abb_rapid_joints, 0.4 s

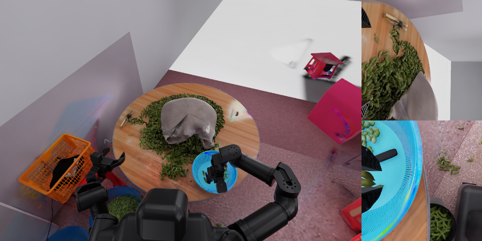R joints 77 -117 -70 -111 19 -48 68, 350 -238 82, 1 0 -100, -14 99 0, 24. L joints -2 11 28 -148 -1 70 -45, 475 332 228, 93 -25 -25, -26 -96 -1, 94. Camera -78 -67 1147, 65 2 -76, 2 -100 -1
T_ROB_R: MoveAbsJ [77.1,-117.5,-69.8,-111.5,18.9,-47.9,68.3], vmax, fine, tool0;
T_ROB_R: g_MoveTo 23.7;
T_ROB_L: MoveAbsJ [-1.8,10.8,28.4,-147.9,-1.1,70.3,-45.3], vmax, fine, tool0;
T_ROB_L: g_MoveTo 94.4;

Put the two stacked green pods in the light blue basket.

T_ROB_R: MoveAbsJ [81.4,-119.6,-65.6,-109.5,28.0,-44.3,60.2], vmax, fine, tool0;
T_ROB_R: g_MoveTo 20.5;
